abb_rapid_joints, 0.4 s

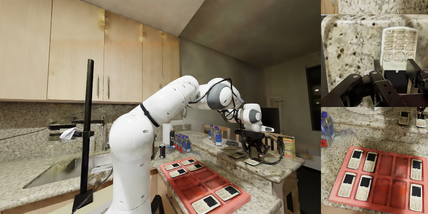R joints -23 54 10 -63 -8 117 4, 738 -229 166, 0 0 -100, 29 96 0, 40. Camera -126 -287 467, 65 76 5, 76 -65 -1
MoveAbsJ [-23.4,53.8,9.9,-63.2,-8.3,116.9,4.1], vmax, fine, tool0;
g_MoveTo 40.2;

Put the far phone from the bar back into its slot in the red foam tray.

MoveAbsJ [-22.4,53.5,9.6,-66.5,-8.4,119.8,5.7], vmax, fine, tool0;
g_MoveTo 85.9;
